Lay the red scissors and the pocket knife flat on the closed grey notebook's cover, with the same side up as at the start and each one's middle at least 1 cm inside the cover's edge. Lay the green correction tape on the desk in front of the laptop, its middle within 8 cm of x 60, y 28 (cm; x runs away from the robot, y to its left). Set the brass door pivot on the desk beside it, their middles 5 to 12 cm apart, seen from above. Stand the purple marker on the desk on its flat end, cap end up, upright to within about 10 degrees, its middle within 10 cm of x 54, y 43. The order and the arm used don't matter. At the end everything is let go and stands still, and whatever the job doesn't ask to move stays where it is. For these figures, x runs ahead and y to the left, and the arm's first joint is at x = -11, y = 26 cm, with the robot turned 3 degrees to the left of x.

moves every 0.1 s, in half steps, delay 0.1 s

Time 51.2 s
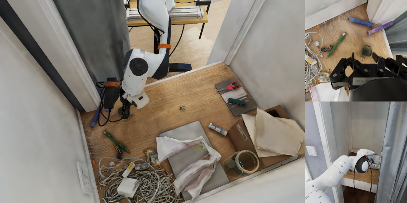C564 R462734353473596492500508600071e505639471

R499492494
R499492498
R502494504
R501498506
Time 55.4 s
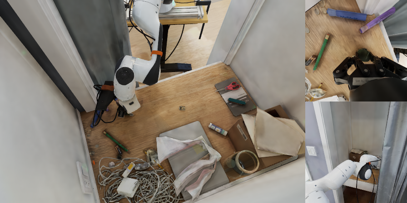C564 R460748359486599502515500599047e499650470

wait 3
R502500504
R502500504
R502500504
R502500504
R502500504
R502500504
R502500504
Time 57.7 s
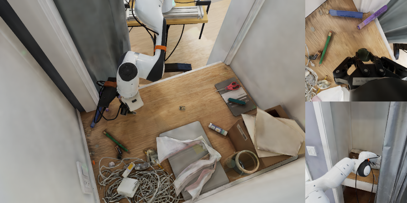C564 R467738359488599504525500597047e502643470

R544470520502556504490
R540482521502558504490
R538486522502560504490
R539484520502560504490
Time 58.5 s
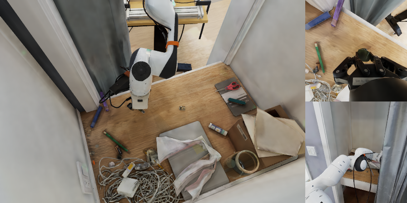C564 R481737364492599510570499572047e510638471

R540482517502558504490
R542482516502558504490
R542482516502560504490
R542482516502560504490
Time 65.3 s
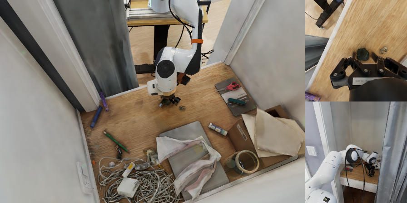C564 R519744374509599510579499439068e528628475

R461420506497530508500
R447436509496540511500
R439462510495550513494
R435484507493554514494
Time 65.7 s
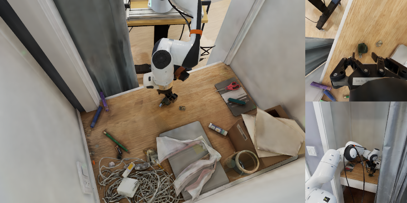C564 R513733373508599507571499430067e528622477

R433498502491556515493
R434502499491558515500
R434502495490558516495
R435498492487558515500
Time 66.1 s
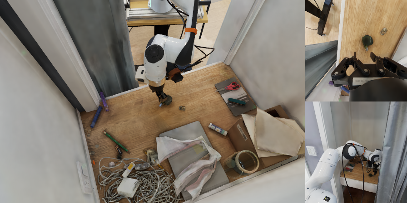C564 R502732374503600503548501412058e528619478

R434498490487558515495
R434498490487560515500
R434498490487560515500
R433498486487558515500
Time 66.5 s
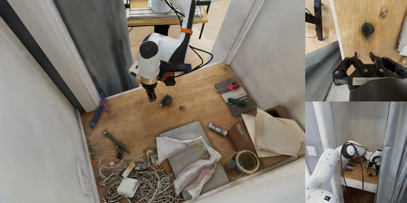C564 R493732374498600498525499403053e529619479

R432502485488558517495
R429504484488558517495
R428506482487558519494
R429506479487556519500
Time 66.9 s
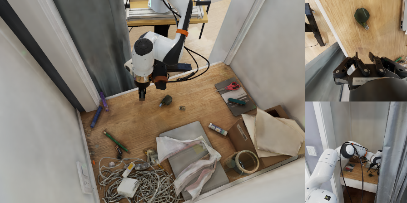C564 R482731374491599495495495400048e530620478

R429504479487556519500
R431504478486556517500
R429502475486556517495
R430500472487556519495
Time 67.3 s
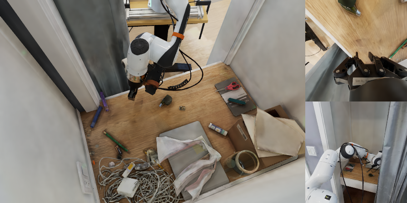C564 R473731374484599495471490405045e530623477

R431500468487556519494
R432500465487554519500
R434502466487554519495
R435502468489554518500
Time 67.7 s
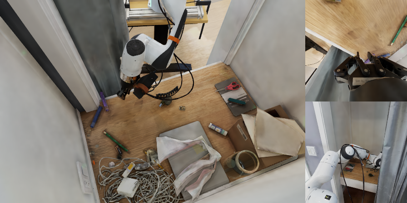C564 R462731374476597495447483417038e530627476

R435504468488554517500
R435504468488554517500
R437506467489550514500
R441508467491548513500
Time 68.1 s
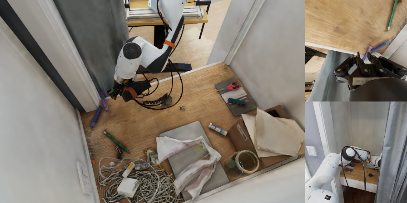C564 R452731373468595498429475435035e529633473

R449514466492540512494
R458520464492532512494
R469524466493524510500
R481526467495518509500
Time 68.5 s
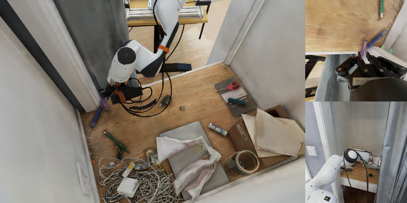C564 R443732372463593502418469452029e524639471

R489526470496512506500
R495524469498508505500
R496522471497506503500
R498520472
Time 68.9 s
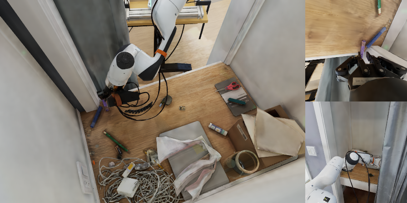C564 R440735371462592503416467457029e522643470

R499520474
R501520473
R504516474
R506512475
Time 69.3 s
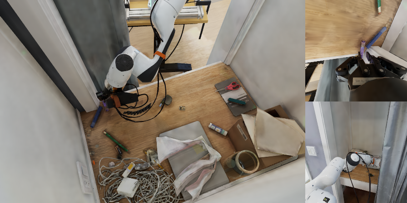C564 R439737370462592503416466458029e521645470

R507510477
R510508478
R508506479
R507502481
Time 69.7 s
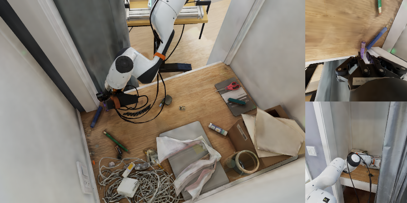C564 R439738369462592503415467458029e520647469

R505498487
R501496493
R499496498
R498496501
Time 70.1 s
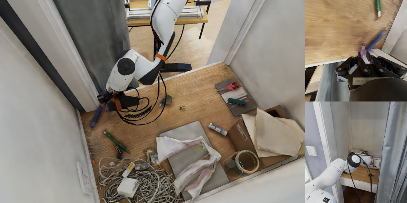C564 R440738367461592503416465458029e519649469

hold
hold
hold
hold
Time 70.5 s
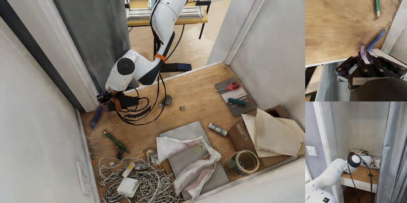C564 R440738367461592502416465458029e519649469

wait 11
R500506500
R497514499502502499500
R495520498
R493526494
R490528492
R488530488
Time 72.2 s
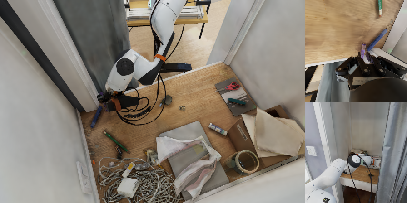C564 R440740368462592504415467458029e518649469

R487532486
R486532484
R489528485
R488528483
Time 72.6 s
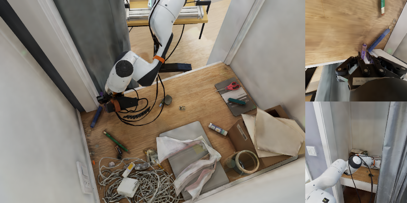C564 R439742368462592504415467458029e517651469

R488528483
R491524484
R491524484
R492524486
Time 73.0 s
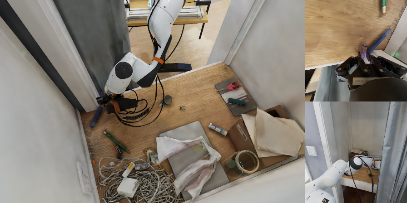C564 R438744368462592504415467458029e516652469

R492522486
R492518488
R494516487
R495514489
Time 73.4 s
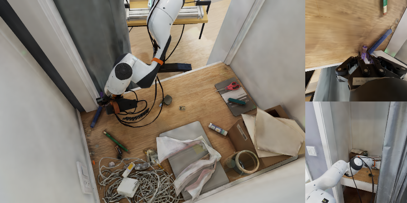C564 R438745368462592504415467458029e515654469

R495514489
R495514489
R496514491498502501471
R497510493498502501471
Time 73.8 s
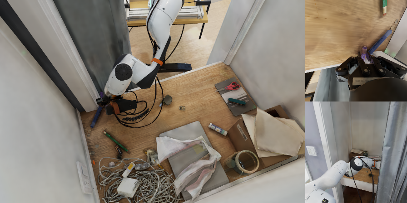C564 R437746367462592504415466459027e514654469

R498504496498500501474
R500504500500500500482
R501504502501500502483
R501504502501500502483
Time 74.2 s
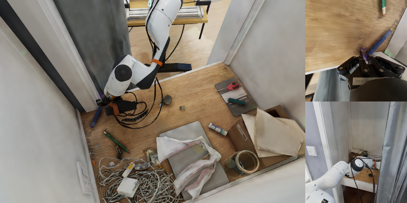C564 R437746366461592503415466459017e513655469

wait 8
R506482504
R514462507
R532436512500498500490
R546410519498498496490
R568408524498494490490
R585414532495490485490
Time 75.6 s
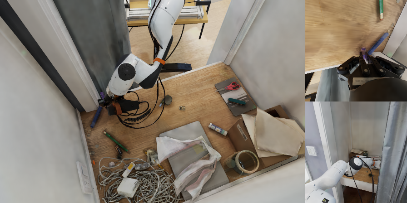C564 R441742365461592502416465459017e517652469

R592430538495486480490
R597450540495484478490
R600464543494482476490
R604474541490480474490
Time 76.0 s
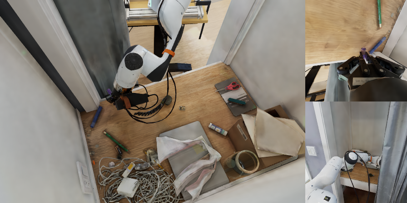C564 R453733365466594498416469455017e526642471

R583480537492482477490
R583480539492482477490
R589478537492482477490
R600476536491480475490
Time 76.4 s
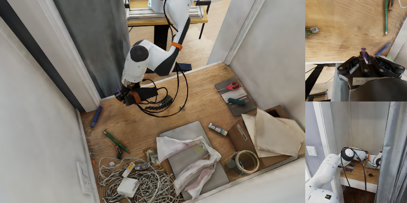C564 R465732367475597493417475450017e533634474

R584476535493484479490
R587476538492482477490
R592476538491482475490
R600476538490480474490
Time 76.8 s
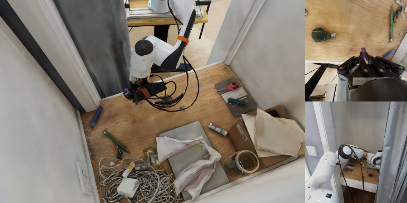C564 R479730367485598488419481444017e537627477

R582478536491482480490
R584476537491482480490
R590478539490482478490
R601478540489480476490
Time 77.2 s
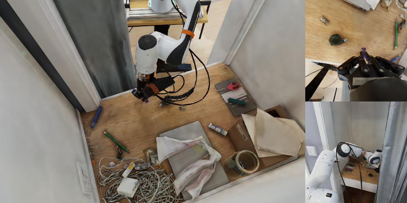C564 R491729368495599484422486439017e539621480

R581478538492482482490
R584478541492482482490
R589478541491482480490
R599478541489480476490
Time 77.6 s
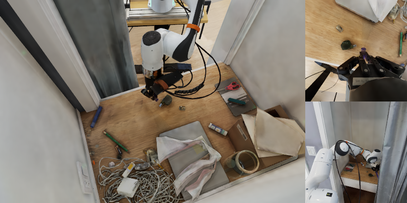C564 R503727369504598481426490434017e540617483

R579480539492484482490
R580478541492482482490
R584478541491482480490
R596478542490480478490
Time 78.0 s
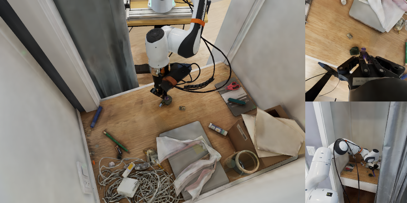C564 R514726370514597478430494429017e540613486

R575480541490484483490
R578480542490484483490
R581480545487484480490
R591480547485482476490
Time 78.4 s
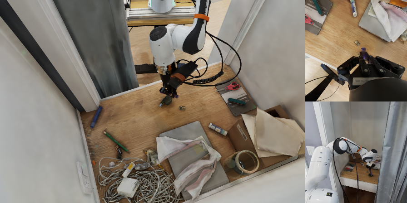C564 R526724371524594476434497424017e540610488

R591480556478486470490
R585480563473490464490
R570480567469494461490
R555480574467498460490
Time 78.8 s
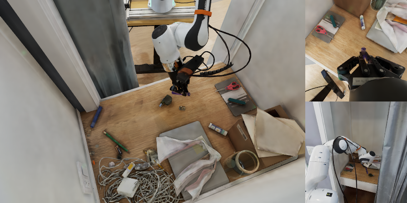C564 R542723373543584466439500421017e538605490

R543478575465500461490
R535478578465502461490
R534480581466504463490
R534480581465504461490
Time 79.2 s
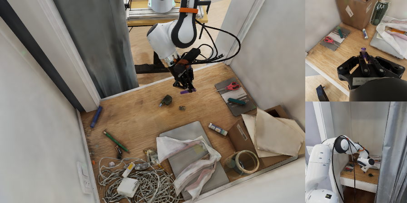C564 R548722377558565451436499423017e533601492

R532482582466506463490
R530484581466506463490
R527486580467506466490
R526488576471506469490
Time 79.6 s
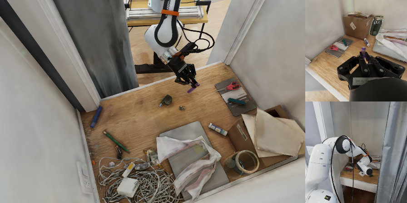C564 R553720382567544441434500425017e529600492

R522496569475506474490
R520506563479506479490
R514522555484506485490
R511532548490504492490
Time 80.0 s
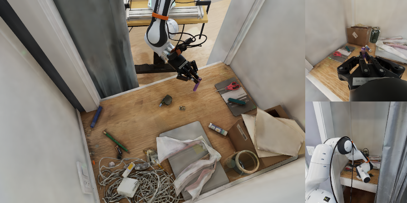C564 R556718387571524434432501427017e527601490

R507534541495502498490
R506528537
R504526533
R502524530
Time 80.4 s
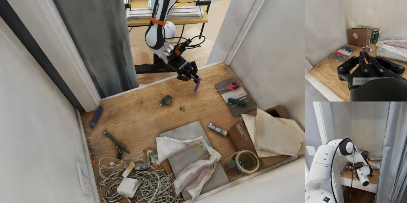C564 R557722389571519433431501427017e527604488

R504524529
R503526527
R503526527
R503522525
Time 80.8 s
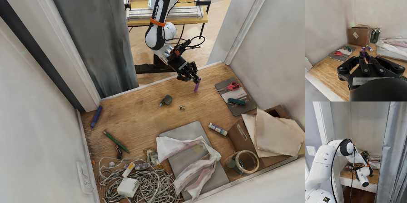C564 R557723390571519433431501427017e527605487

R503518525
R504516523
R504514523
R504512523
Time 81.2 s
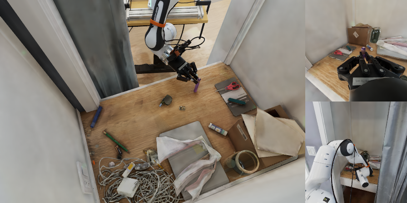C564 R557725390571519433431500427017e527606487

R500508520
R498504516
R499500512
R499500512
